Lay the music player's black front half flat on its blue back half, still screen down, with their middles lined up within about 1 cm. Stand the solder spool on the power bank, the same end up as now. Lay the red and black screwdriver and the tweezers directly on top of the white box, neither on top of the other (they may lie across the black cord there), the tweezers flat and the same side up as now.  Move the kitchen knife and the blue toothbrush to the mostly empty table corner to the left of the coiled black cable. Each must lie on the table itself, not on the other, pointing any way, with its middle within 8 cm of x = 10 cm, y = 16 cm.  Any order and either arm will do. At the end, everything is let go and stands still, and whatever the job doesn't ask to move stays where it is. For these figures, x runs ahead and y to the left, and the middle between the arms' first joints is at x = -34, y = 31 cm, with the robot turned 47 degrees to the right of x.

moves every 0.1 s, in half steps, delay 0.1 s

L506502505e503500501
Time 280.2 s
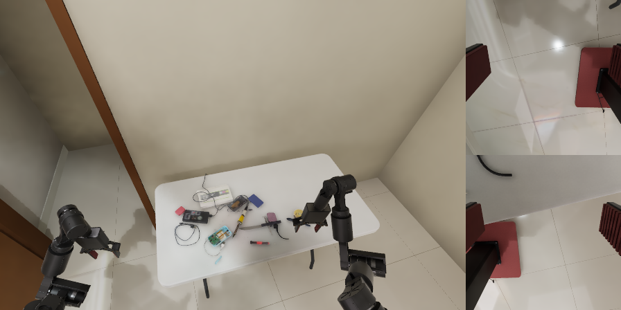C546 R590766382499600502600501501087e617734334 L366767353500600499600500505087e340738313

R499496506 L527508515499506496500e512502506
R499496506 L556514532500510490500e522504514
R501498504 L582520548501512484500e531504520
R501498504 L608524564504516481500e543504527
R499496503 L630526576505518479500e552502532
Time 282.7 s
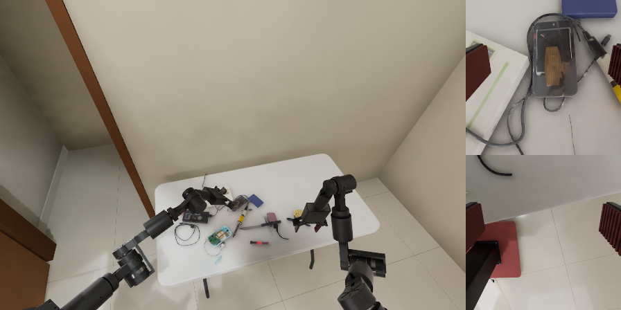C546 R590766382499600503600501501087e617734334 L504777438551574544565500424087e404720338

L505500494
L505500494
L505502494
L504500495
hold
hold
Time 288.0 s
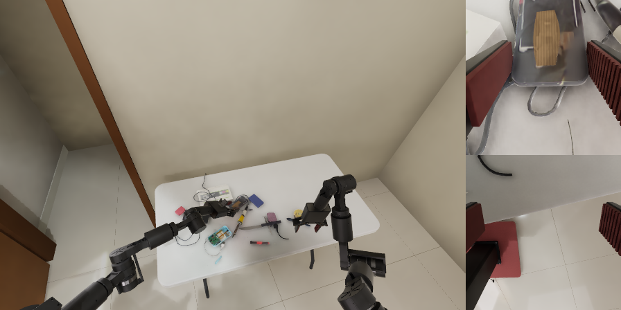C546 R590766382499600503600501501087e617734334 L507797436556566550567500425058e399725335

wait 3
L500496500
L500494500
L500466500
L500436500
L493416486503508501500
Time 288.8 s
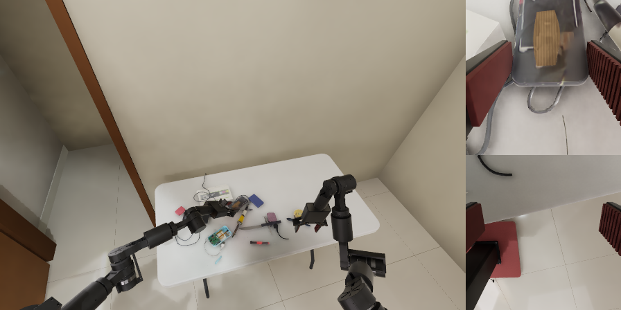C546 R590766382499600503600501501087e617734334 L507792435555568549567500426058e395725336

L485408471503516501500
L473412450500510500500
L464414437
L462422424
L458432417
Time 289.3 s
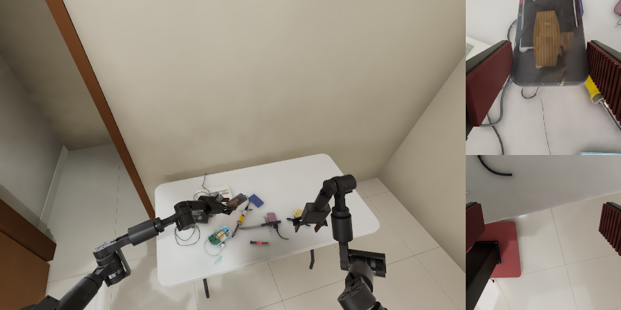C546 R590766382499600503600501501087e617734334 L502769421558567546562499422058e382723339

L473462450
L489488488
hold
hold
hold
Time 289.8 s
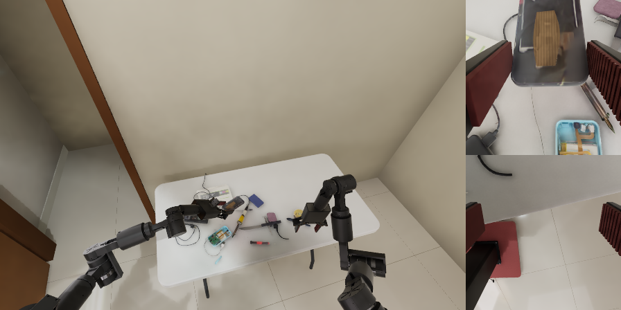C546 R590766382499600503600501501087e617734334 L498764415559567546562500421058e374725337

L490512492e485508493
L468548464504498502500e452524477
L446586421e417536457
L438610378501504502500e397540442
L444602366498508501500e403532440
L462568395498508501500e433518456
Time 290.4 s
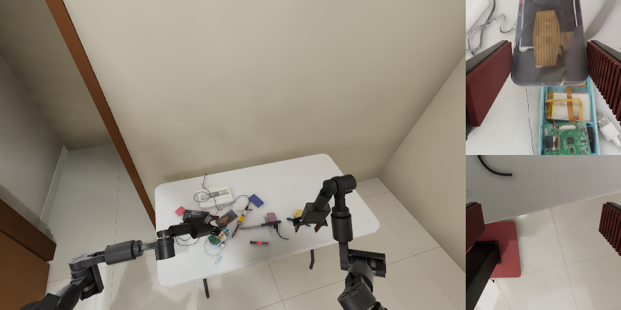C546 R590766382499600503600501501087e617734334 L487784394559567546561501421058e360731330

L482530452e470506482
L495506489
hold
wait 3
L492506498497502499500
L482510498
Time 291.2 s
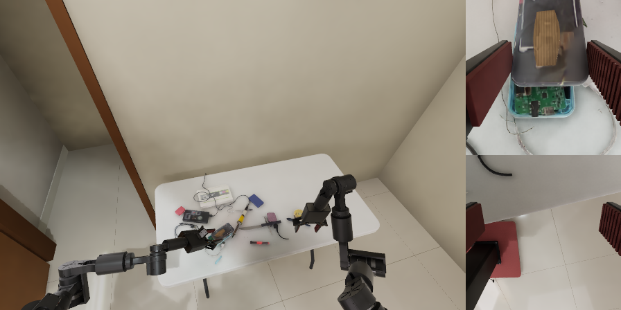C546 R590766382499600503600501501087e617734334 L485787388559567544560500420058e352732325

L478514500500502500500
L480518499501504502500
L487522499
L493524500
L496520498
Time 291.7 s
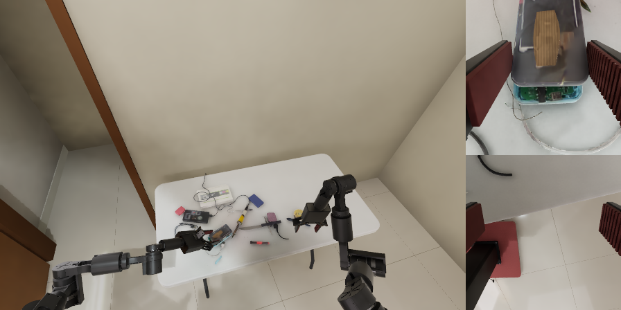C546 R590766382499600503600501501087e617734334 L481790387561567543558500418058e349732324

L499514498
L500510500
L500508500
L500506500500500500518
L500502500500500500518
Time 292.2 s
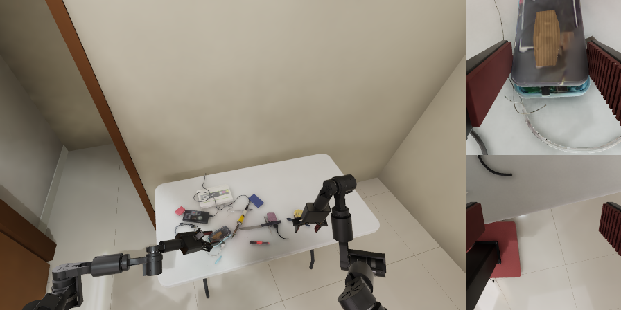C546 R590766382499600503600501501087e617734334 L481793388560567543558500418059e348732323

L500476500500500500515
L500452500500500500505
L485428496498494504512
L467416491494486509512
L445410484489478515510
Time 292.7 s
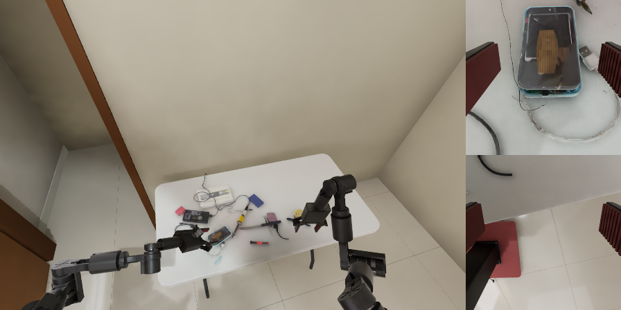C546 R590766382499600503600501501087e617734334 L477782386556570544562500421081e349728327

L430412480485474517505
L419418478485474517500
L411426476484474516500
L408428476483472514500
L410430475481472515500e525472529
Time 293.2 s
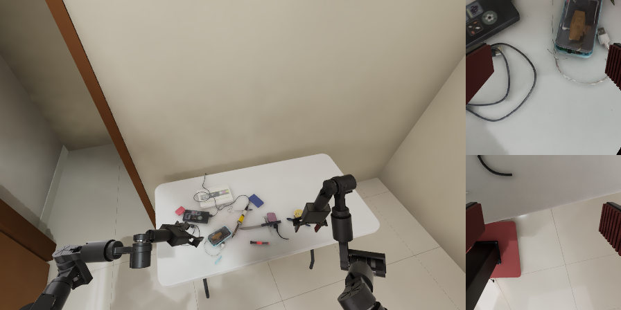C546 R590766382499600503600501501087e617734334 L458765381535583543579499438084e352720335

L449456486490486510500e521488517
L492484496
hold
hold
hold
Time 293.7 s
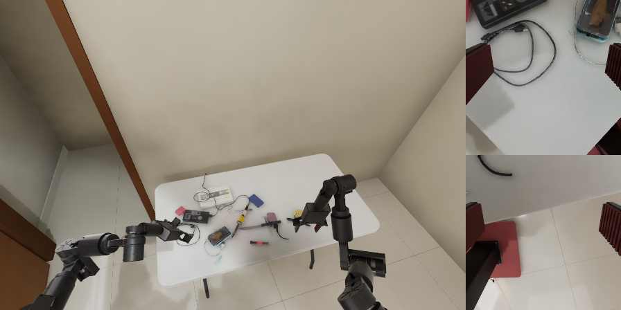C546 R590766382499600503600501501087e617734334 L449757379526587541584500446084e354717338

L489500502500498500500e498504497
L461498507496490501500e490514490
L422498510489480502500e484524480
L385502509486472505500e477536470
L352510500480466506500e472544459
L328518483473462507500e469550451
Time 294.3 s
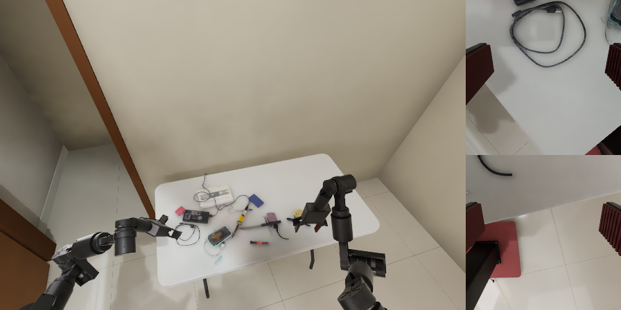C546 R590766382499600503600501501087e617734334 L430757380518591538591499459084e351722334

L313524461468460507500e467550445
L310532439466460507500e466550441
L319532421463464506500e468546439
L337530408465468505500e472540442
L367526409469472504500e478534447
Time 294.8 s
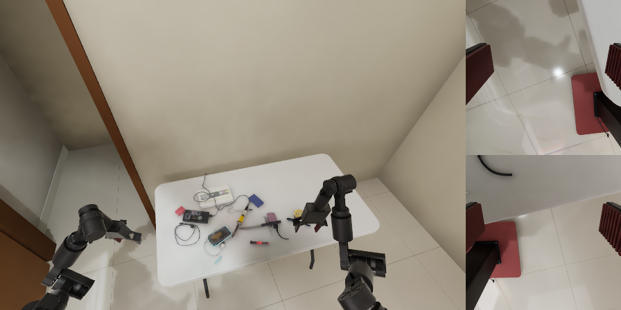C546 R590766382499600503600501501087e617734334 L383764366503599514600498492084e343733321

L402520424475480503500e483526458
L444512451486488500500e490514475
L479504480494494499500e496506488
L497500495
hold
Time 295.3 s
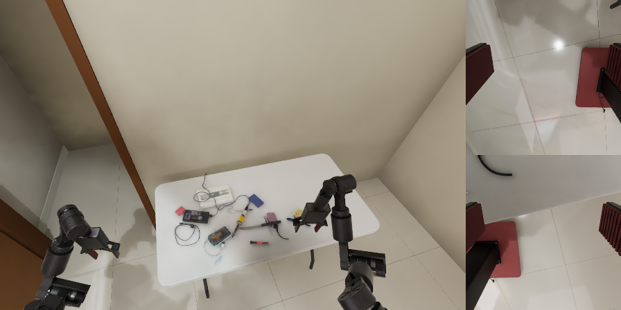C546 R590766382499600503600501501087e617734335 L365767353500600498600500505084e340738313

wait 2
R501500504e503498501
R500500522505500497500e509492503
R496498544513500494500e516484506
R493498561519500489500e526474509
R491496574523500487500e532464512
R488496581525498487500e539456514
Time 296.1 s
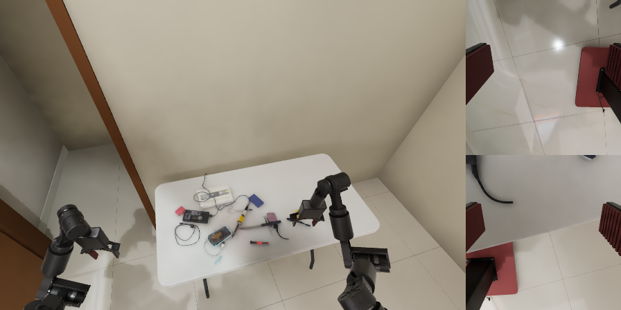C546 R589766394506599515600494499087e622729336 L365767353500600498600500505084e340738313

R484498586526498489500e543448514
R483504585525498490500e548440513
R486510578526498492500e551432511
R489518568525500495500e554428504
R495526557520500498500e553422503
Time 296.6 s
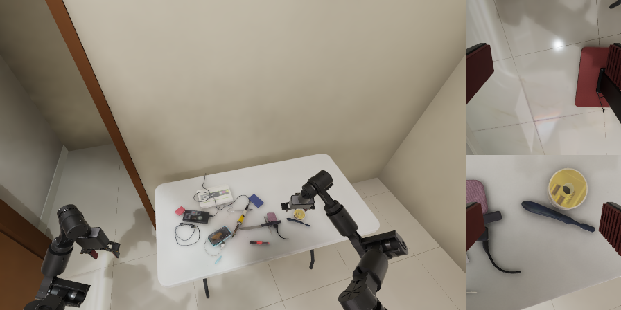C546 R584767413511593536599489496087e632716339 L365767353500600498600500505084e340738313

R505532545516502499500e550418499
R518538534514504500500e547416494
R529540521512506504500e547418487
R541542510508508504500e545420484
R551540504506508505500e536424482
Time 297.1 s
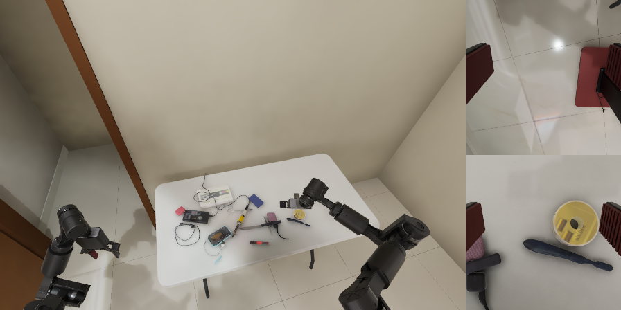C546 R586776423511587548599493490087e644696338 L365767353500600498600500505084e340738313

R552536498505510507500e532430480
R553530493502510506500e525440483
R548522492501508504500e519452485
R539516493501508502500e514464488
R524510496e507478493
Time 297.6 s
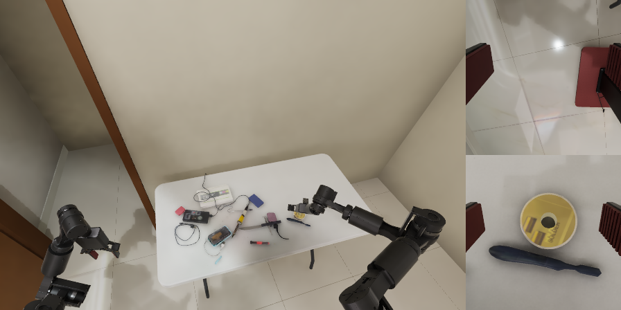C546 R597784422510586550598499481087e651682334 L365767353500600498600500505084e340738313

R511504498e504490495
hold
hold
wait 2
R498508504499500503490
R496516508499500503490
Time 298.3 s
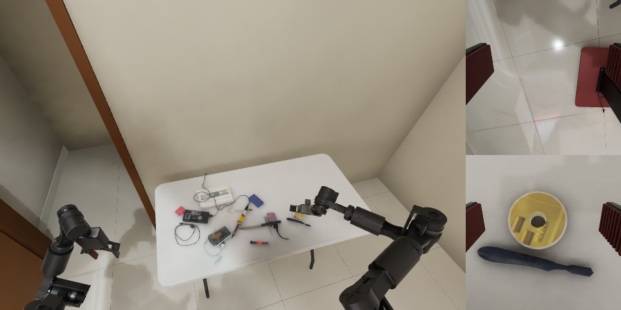C546 R599785422510586550598500480086e652680333 L365767353500600498600500505084e340738313

R497522507500502500492
R496522505
R498522504
R499522503
R498524501
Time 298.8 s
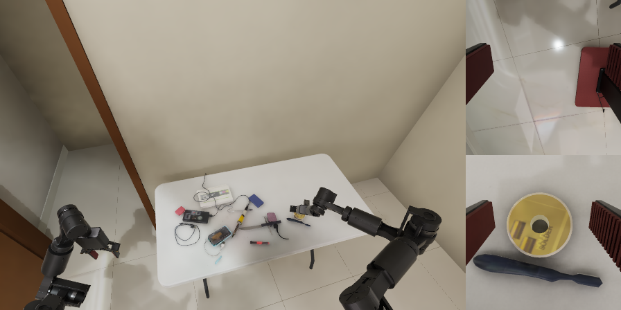C546 R599790424511586550598500479075e651684334 L365767353500600498600500505084e340738313

R499524498
R499524498
R500524500
R500520500
R500516500
